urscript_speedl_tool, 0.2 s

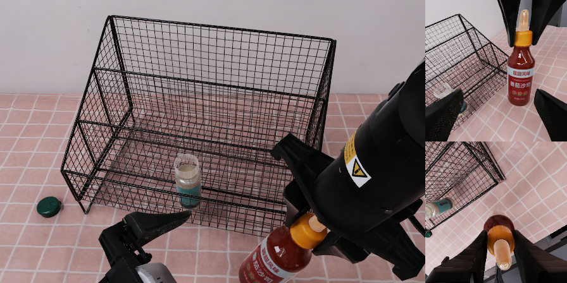R 92 317 179, -18 97 18, 67 25 -70, 30. L -13 344 161, 68 34 65, 58 29 -76, 90. Camera 510, -1 73 69, 100 2 0

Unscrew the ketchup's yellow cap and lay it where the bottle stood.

speedl(in_tool([-0.024, -0.030, -0.005, 0.07, -0.02, 0.09]), a=5) # right
rq_move(255) # right
speedl(in_tool([0.001, 0.012, -0.005, 0.03, 0.02, 0.05]), a=5) # left
rq_move(23) # left
